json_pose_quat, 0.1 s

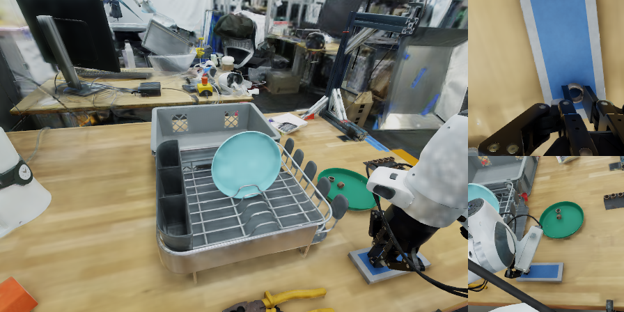R 319 157 32, 3 1 -100, -98 17 -3, 18. Camera 125 539 480, 79 -20 -58, -21 -98 5
{"arm": {"position": [0.319, 0.157, 0.032], "rotation": [0.015, -0.643, 0.766, -0.008], "gripper": 0.018}}

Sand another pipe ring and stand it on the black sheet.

{"arm": {"position": [0.316, 0.144, 0.031], "rotation": [-0.001, -0.632, 0.775, 0.000], "gripper": 0.000}}
